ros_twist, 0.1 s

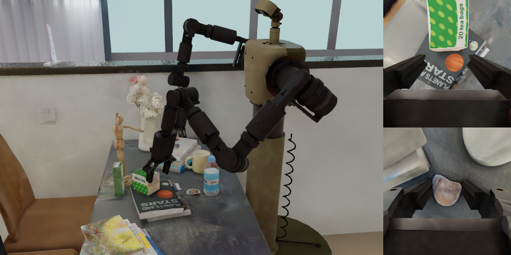R 387 -374 18, 19 15 -97, 62 -79 0, 53. L 489 213 125, 19 -18 -97, -71 -71 0, 76. Camera 492 1494 791, -10 -93 -34, -99 10 0

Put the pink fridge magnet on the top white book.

right_twist: {linear: {x: -0.037, y: -0.026, z: 0.174}, angular: {x: 0.00, y: 0.00, z: 0.00}}
right_gripper: {position: 0.048}
left_twist: {linear: {x: 0.000, y: 0.000, z: 0.000}, angular: {x: 0.00, y: 0.00, z: 0.00}}
left_gripper: {position: 0.077}
